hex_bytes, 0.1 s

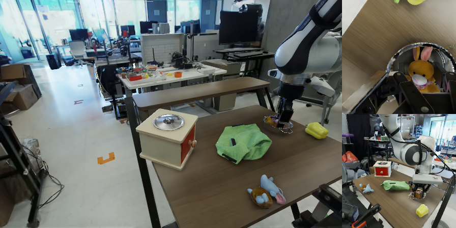R 418 345 565, 0 100 1, -46 1 -89, 46. Camera 370, -2 46 89, 100 3 0

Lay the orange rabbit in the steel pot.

7E988475E8008037EA7BD
